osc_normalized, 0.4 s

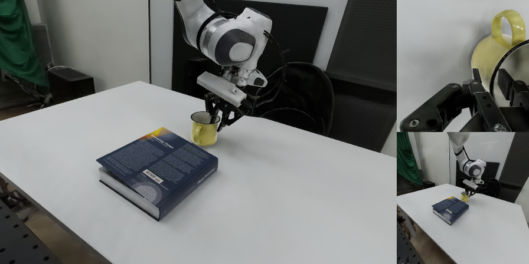R 709 10 72, 0 25 -97, 2 97 25, 25. Camera 75 -318 429, 75 46 -48, 56 -83 7

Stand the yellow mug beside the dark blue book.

[-0.003, 0.001, 0.011, -0.003, -0.008, 0.001, 1.00]
